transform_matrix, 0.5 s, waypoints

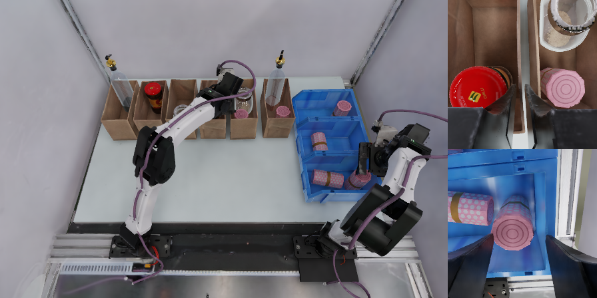R 224 -460 130, 42 -4 -91, -9 -100 0, 66. L 489 25 145, 71 -2 -70, -1 -100 1, 12. Camera -170 7 951, 51 2 -86, 1 -100 -2
right matrix: 0.906 -0.087 0.415 0.224 -0.078 -0.996 -0.039 -0.460 0.417 0.003 -0.909 0.130; gripper: 0.066
left matrix: 0.699 -0.015 0.715 0.489 -0.001 -1.000 -0.020 0.025 0.715 0.014 -0.699 0.145; gripper: 0.012

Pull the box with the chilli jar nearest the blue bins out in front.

right matrix: 0.914 -0.069 0.400 0.223 -0.070 -0.997 -0.012 -0.451 0.399 -0.017 -0.917 0.102; gripper: 0.060
left matrix: 0.724 -0.014 0.690 0.489 -0.015 -1.000 -0.004 0.025 0.690 -0.007 -0.724 0.122; gripper: 0.000
